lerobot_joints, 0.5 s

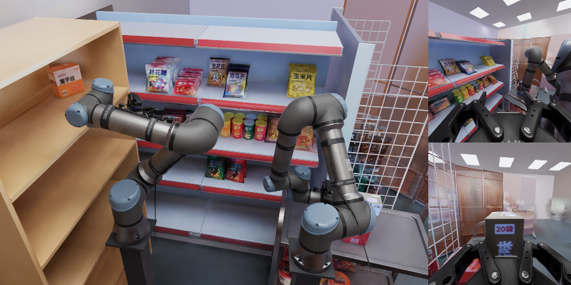R joints -65 -134 -128 -98 31 179, 346 -602 225, -10 -99 0, -99 10 1, 67. L joints -3 -47 -122 -177 54 171, 287 255 642, 55 -81 -19, -83 -56 0, 88. Camera -843 -132 1272, 83 14 -54, 17 -99 0
{"right_j1.pos": -65.0, "right_j2.pos": -134.1, "right_j3.pos": -127.8, "right_j4.pos": -98.2, "right_j5.pos": 30.5, "right_j6.pos": 179.1, "right_grip.pos": 76, "left_j1.pos": -2.9, "left_j2.pos": -47.0, "left_j3.pos": -122.5, "left_j4.pos": -176.6, "left_j5.pos": 53.7, "left_j6.pos": 171.5, "left_grip.pos": 100}

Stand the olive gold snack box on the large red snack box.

{"right_j1.pos": -65.0, "right_j2.pos": -133.8, "right_j3.pos": -127.9, "right_j4.pos": -98.5, "right_j5.pos": 30.6, "right_j6.pos": 179.1, "right_grip.pos": 93, "left_j1.pos": -2.9, "left_j2.pos": -47.0, "left_j3.pos": -122.5, "left_j4.pos": -176.6, "left_j5.pos": 53.7, "left_j6.pos": 171.5, "left_grip.pos": 100}
